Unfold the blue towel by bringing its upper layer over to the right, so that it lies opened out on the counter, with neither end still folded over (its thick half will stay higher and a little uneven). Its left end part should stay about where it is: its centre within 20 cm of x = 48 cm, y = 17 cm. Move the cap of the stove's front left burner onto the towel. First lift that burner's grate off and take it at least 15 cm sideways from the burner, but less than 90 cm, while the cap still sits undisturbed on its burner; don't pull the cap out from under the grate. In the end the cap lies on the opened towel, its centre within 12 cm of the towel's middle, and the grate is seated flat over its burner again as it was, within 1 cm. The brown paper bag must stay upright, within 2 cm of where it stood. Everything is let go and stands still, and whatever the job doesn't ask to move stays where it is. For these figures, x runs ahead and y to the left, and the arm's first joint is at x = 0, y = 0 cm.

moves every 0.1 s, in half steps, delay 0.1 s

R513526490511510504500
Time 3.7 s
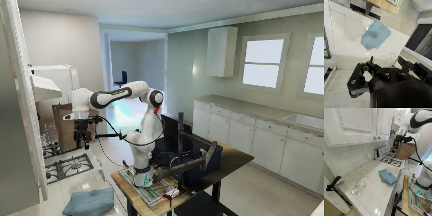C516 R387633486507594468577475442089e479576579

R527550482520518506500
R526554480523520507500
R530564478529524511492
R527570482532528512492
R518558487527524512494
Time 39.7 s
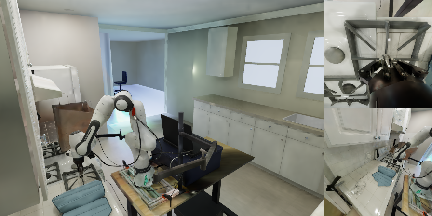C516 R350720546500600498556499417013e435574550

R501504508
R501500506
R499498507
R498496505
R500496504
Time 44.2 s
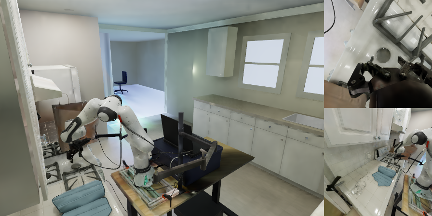C516 R324713588501600500466500406088e415586542

R476538506499514503500
R476538506499512503500
R476538506500512504500
R478536505502512504500
R480530504502508504500
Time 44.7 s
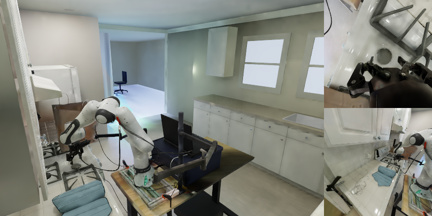C516 R324717588502600500460500409088e412588541

R479524503500506504500
R479520503500504504500
R479518503
R479518503
R484518503
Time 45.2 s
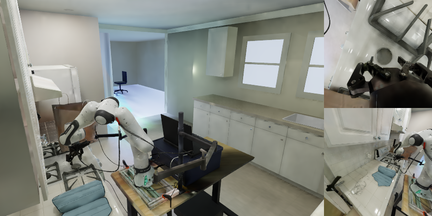C516 R323718588501600500458500409088e410589541

R491514504
R495508502
hold
hold
R500496500
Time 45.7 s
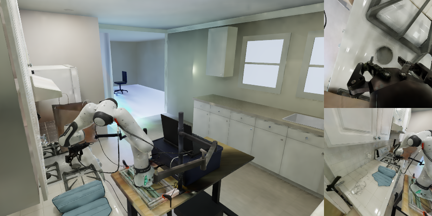C516 R321720589500600501457501410088e408591540

R502496499
R504496498
R504498498
R504498498
R504498498
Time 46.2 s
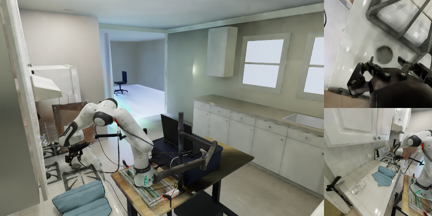C516 R321720589500600500457500410088e408591540

R504498498
R504498498
R503498497
R503498497
R503498497
R503498497
R503498497
R503498497
R504498498
R504500498
R504500498
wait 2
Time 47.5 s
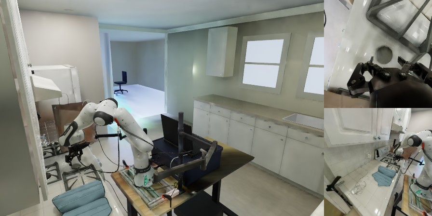C516 R321720589500600500457500410088e409590541

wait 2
R502510499
R502520499
R502526499
R499530503
R496530506
R494530511
R492532512
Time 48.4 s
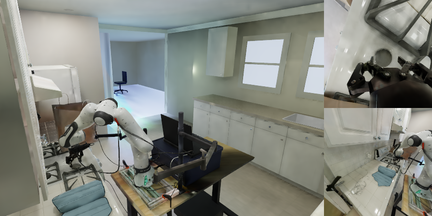C516 R323723587500600498457498410088e408591541

R491534515
R491530515
R491526515
R491520515
R489518514
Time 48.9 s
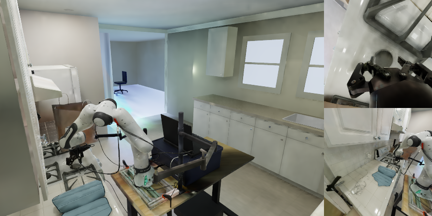C516 R323725587501600498457498410088e407592541

R489516514
R490514513
R491510510
R492504506
R492500501
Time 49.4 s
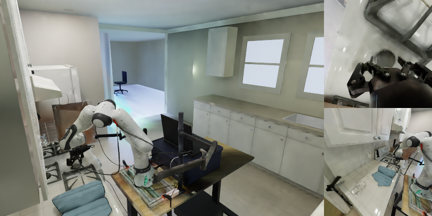C516 R323728588500600500457500410088e406593540

R493498499
R497496499
hold
hold
hold
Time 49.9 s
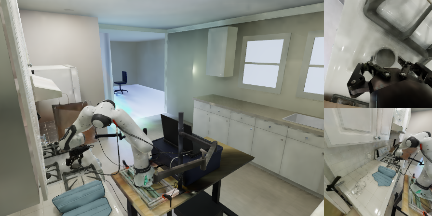C516 R321727589500600500457500410088e405594540

R503498497
R503498497
R503498497
R503498497
R503498497
R503498497
R503498497
R503498497
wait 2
R501498497500500500460
R501498497500500500460
R501498497500500500460
R502498499500500500469
R502498499500500500473
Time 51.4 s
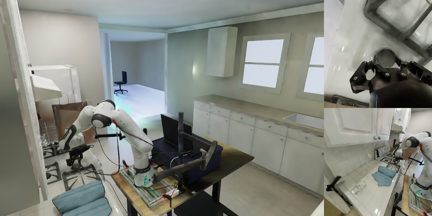C516 R322727588500600500457500410071e405594540

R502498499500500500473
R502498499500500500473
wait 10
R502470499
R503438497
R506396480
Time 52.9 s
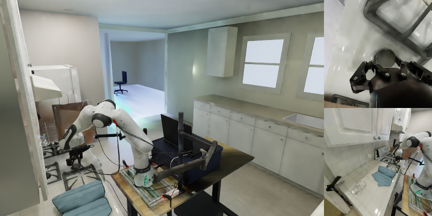C516 R322725588500600500458500409071e408591540

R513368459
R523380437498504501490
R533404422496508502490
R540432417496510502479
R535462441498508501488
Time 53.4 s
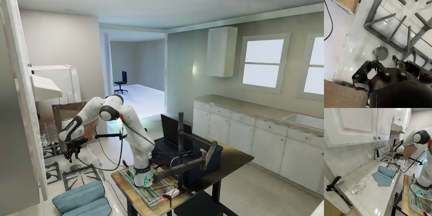C516 R324705578500600500457500410046e420582542

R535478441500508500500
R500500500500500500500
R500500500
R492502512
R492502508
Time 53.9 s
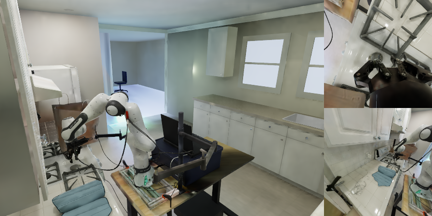C516 R328703572501600499455499411044e427578545

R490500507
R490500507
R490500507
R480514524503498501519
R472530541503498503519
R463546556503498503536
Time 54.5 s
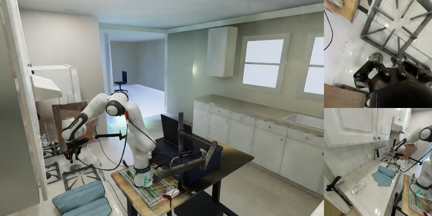C516 R328704573501600498456498410055e426579545

R458554563505498502526
R459548551507498501517
R461548541507498501515
R461544530507498501507
R464542527505498502506
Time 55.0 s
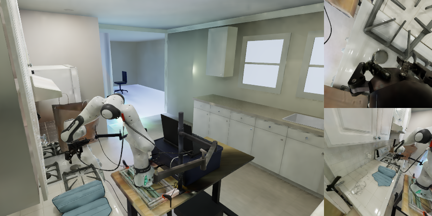C516 R325710580500600499457499410089e419583543

R467534524
R470532522
R473530518
R472530517
R474530516
